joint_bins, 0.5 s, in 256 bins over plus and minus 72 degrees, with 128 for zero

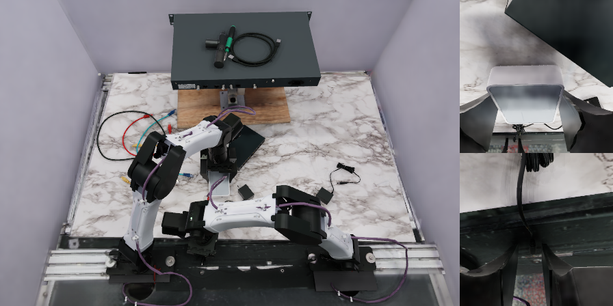R joints 82 127 94 -57 0 93, 19 118 17, -1 0 -100, -20 -98 0, 28. L joints -37 121 87 -56 2 -38, 276 68 17, -3 0 -100, 2 -100 0, 70. Camera -156 40 965, 49 -1 -87, -2 -100 0

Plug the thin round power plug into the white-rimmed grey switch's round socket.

128 128 128 128 128 128 81 128 128 128 128 128 128 166
